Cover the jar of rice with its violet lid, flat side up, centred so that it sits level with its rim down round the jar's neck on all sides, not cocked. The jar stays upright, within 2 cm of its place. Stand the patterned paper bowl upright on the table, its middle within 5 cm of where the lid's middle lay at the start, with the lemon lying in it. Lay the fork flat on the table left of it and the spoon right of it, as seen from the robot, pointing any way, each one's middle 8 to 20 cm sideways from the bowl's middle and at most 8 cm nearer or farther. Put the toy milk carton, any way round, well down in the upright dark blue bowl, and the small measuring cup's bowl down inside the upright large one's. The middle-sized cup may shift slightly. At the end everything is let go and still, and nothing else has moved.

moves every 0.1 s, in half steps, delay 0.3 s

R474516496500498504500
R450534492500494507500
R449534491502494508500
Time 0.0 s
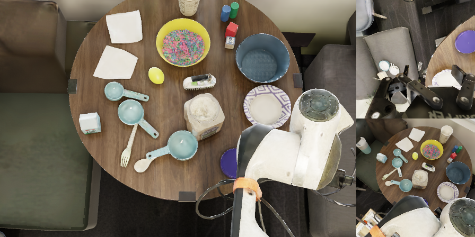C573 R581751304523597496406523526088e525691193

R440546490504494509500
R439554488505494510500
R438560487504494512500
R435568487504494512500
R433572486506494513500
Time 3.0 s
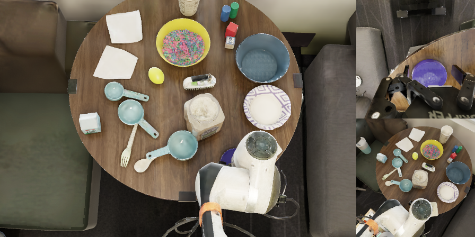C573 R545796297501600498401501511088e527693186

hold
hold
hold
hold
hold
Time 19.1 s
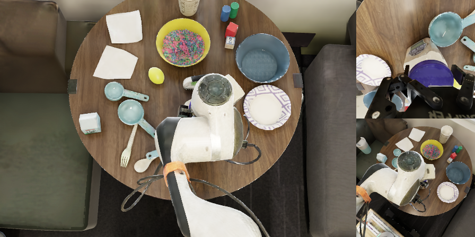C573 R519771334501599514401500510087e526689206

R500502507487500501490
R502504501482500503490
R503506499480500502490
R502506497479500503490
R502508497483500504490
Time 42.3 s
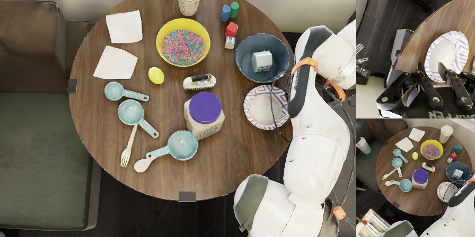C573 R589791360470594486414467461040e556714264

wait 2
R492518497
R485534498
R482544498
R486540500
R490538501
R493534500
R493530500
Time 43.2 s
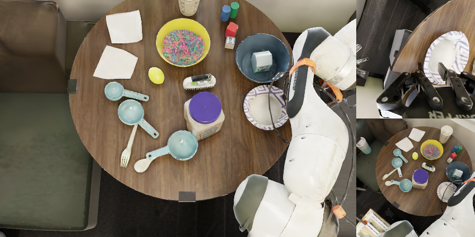C573 R587793359469594485415466461040e556714264

R493526500
R493524500
R491524499
R493520500
R494518498
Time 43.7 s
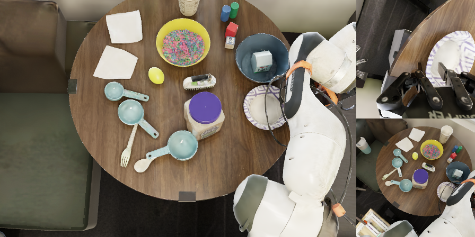C573 R586799359469594484415465461040e556714264

R494514498
R496510500504502498460
R496508500504502498460
R496506500504502498464
R496504500504502498473
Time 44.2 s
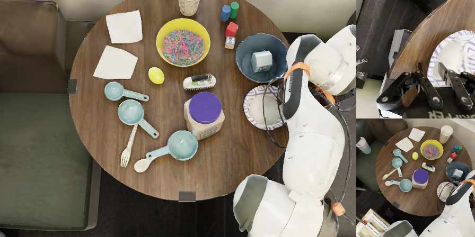C573 R585801359469594484415465462038e555714264

R496504500504502498483
R497502501504502498488
R497502501504502498488
R496504502504502498488
R496504500
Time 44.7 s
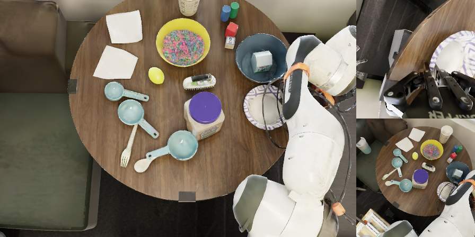C573 R585802359469594485414465462012e555714263

R496504500
R496504500
R496502500
R496502500
R496502500
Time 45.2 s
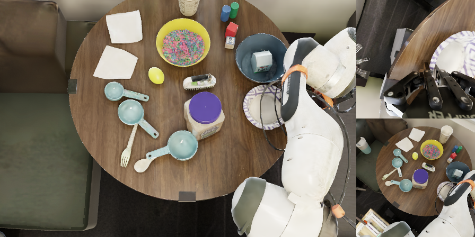C573 R585802359470595487414468461012e554712262

R496502500
R497502501
R497502501
R497502501
R497502501
R497502501
R497494489499484502490
R498488477497468501490
R499480464497454501490
R506472457497448498490
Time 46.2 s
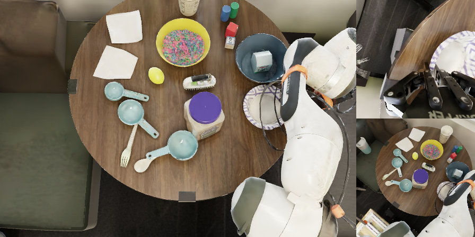C573 R585802359470595487414468461012e554712262

R511460460498454496490
R514448466498462496490
R513438475499476494490
R515434484499484494490
R518432490499490494490
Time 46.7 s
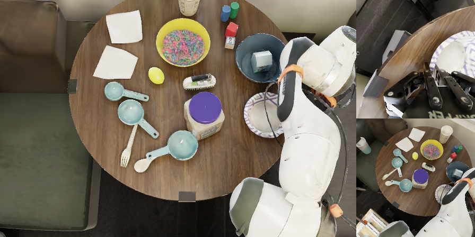C573 R583801354472594480426465442012e553712262

R519432496499494494490
R520420498499494494490
R522410499499494494490
R515418472499500494490
R510430443499504494490
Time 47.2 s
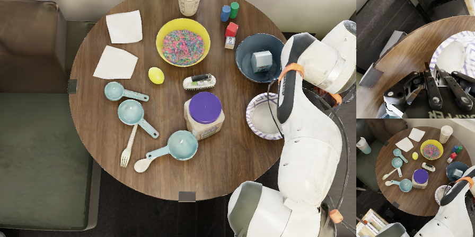C573 R582792352473594478430465437012e552709259

R510450435499506494490
R503474417499510494490
R498492406499514494490
R493506399500516493490
R494506416502514494490
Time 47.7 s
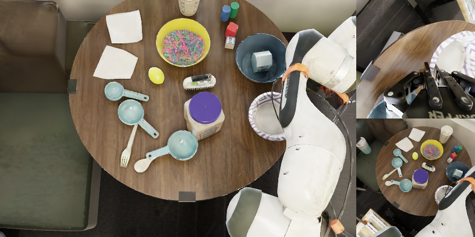C573 R582782347473594479430466438012e550705255

R482508420503516495490
R472510421503518495490
R462512417503518495490
R469506433503516495490
R459506441506516494490
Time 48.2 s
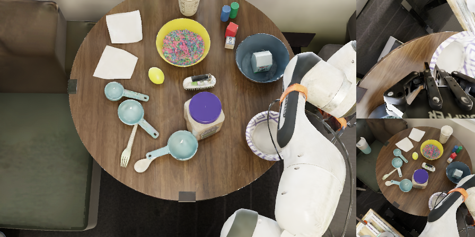C573 R579786331472594479425465444012e545697242

R449506446506516494490
R437510446506518494490
R447504460504514493490
R441506465504514493490
R435506471504516493490
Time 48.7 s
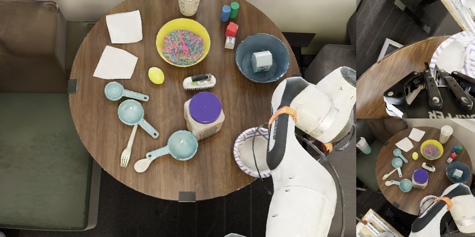C573 R571790320470593481421464450012e539692232

R433508475504516493490
R441506477504514493490
R454506483504512493490
R466506490504510493490
R475506494504510493490
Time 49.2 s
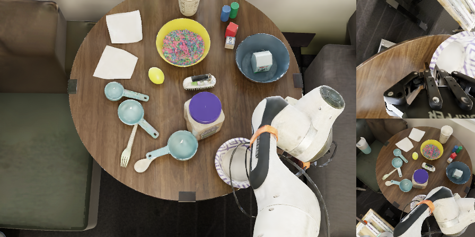C573 R558795313469593483418464456012e533690222

R481504500504508493490
R486500503504508493490
R493494507503506495490
R498494511503504495490
R501496513503504495490
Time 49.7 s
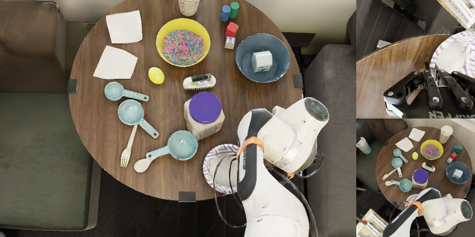C573 R551800308468594485415465460012e530689217

R505500515504502493490
R505502515503502495490
R504498517503502495490
R505492518503502495490
R505492518503502495490
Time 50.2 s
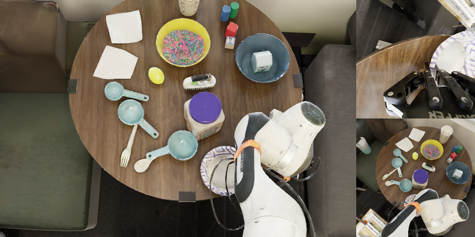C573 R550802308468594485415465461012e530689217

R505492518503502495490
R505492518503502495490
R505492518503502495490
R504494517
R504494512
R506494506
R508494503
R507494500
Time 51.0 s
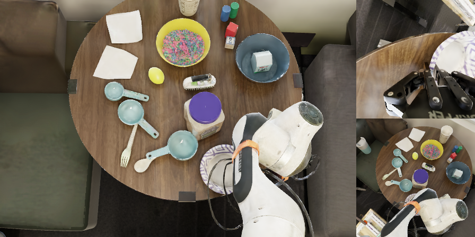C573 R550802309470594487414467461012e529689217

R506494499
R503496499
hold
hold
R500498496
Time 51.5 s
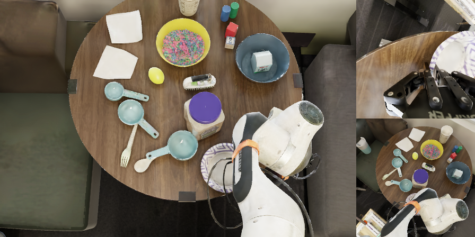C573 R551802310470595488413468462012e529689217

R500500496
R500500496
R500500496
hold
hold
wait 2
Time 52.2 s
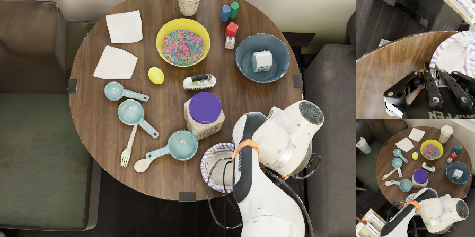C573 R550801310470595487413467462012e529689217

R503500499500498500528
R503500499500500500528
R502500501500500500527
R502500501500500500518
R500502500500500500509
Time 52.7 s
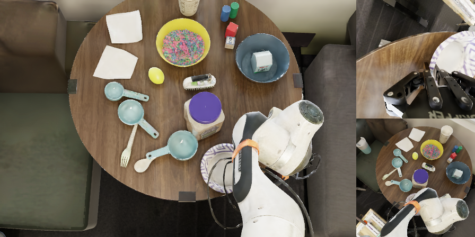C573 R550801310470595487414467462017e529689217

hold
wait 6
R496462500498504499500
R490424496496508495500
R465418488495512492500
R440426479495516490500
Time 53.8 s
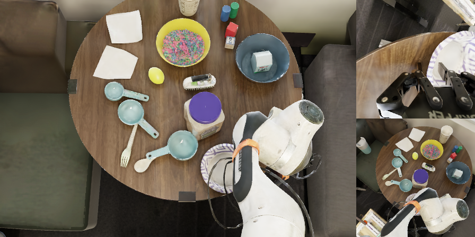C573 R550801310470594486414467462040e529689217

R417444467496518488500
R428466469496514491500
R424480464496514491500
R420490459495516492500
R407492456495518492500
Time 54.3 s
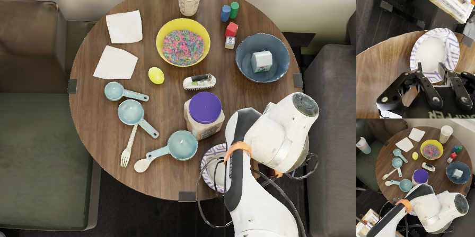C573 R544790308472595485410469469040e525689211

R422494463497516493500
R415492466499518494500
R410490467499520494500
R398490467499520494500
R417492474499516497500
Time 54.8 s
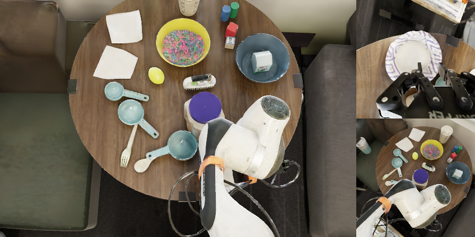C573 R531787303478596482407474476040e520689203

R416492480499518494500
R411492487498520496500
R398492493496522495500
R417494493498518496500
R416492506498518496500
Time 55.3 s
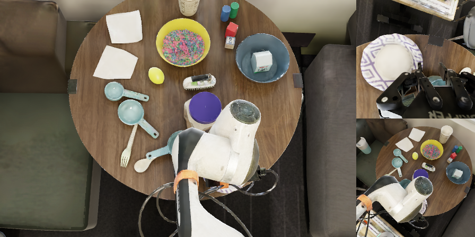C573 R517786299481596481404478484040e517691197

R413488518498518496500
R403486531498520496500
R418490529498516499500
R418492540497516498500
R418494552497518498500
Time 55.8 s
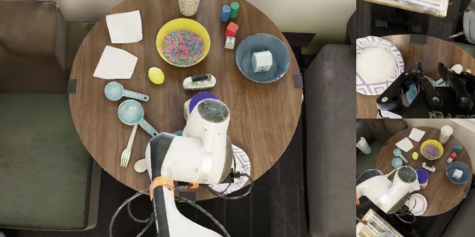C573 R502785300486597481401484494040e515691197

R408494563495520497500
R425496555497516498500
R431498561497516498500
R435500570496518495500
R428498577495520492500
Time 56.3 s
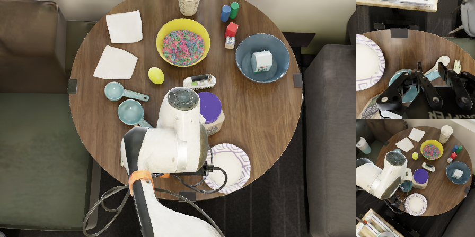C573 R488783306487597479401488503040e516690205

R440500566497516493500
R434508567497514493500
R432514566497516493500
R430516567497516493500
R432516559498514496500
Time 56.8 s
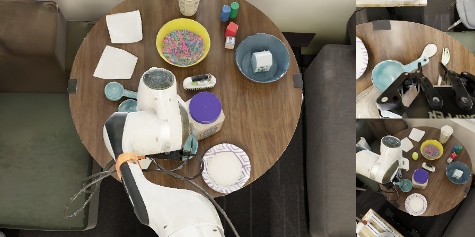C573 R478782316490597478401492512040e518690218

R441524545498514496500
R453530534499512497500
R459532524499510497500
R465530518499510497500
R468524513501508498500
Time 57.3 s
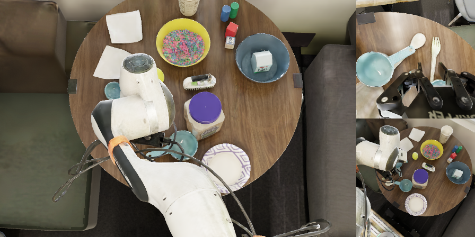C573 R470786324492597476402497519040e521691232

R471520512501508498500
R472518511501506498500
R472518511502506497500
R472518511504506498500
R474516507503506499500
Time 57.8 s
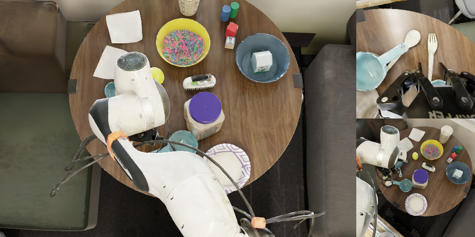C573 R467790326493597475403499523040e522693237

R477510507
R482506505
R482502505
R484502507
R484500507
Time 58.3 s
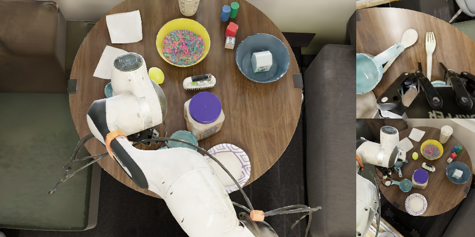C573 R466793326494597475403500525040e522694240

R486502503
R490502501
R494502501
hold
hold
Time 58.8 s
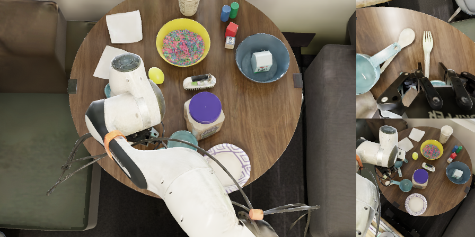C573 R464793327493597476403500526040e522694240

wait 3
R501504498
R502510497
R500516496
R502522494
R501524491
R502526489
R502526489
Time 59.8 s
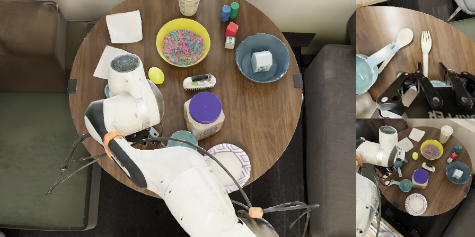C573 R463794327493597476403499526040e522694241

R502526489
R502526489
R502522489
R503520488
R503522488
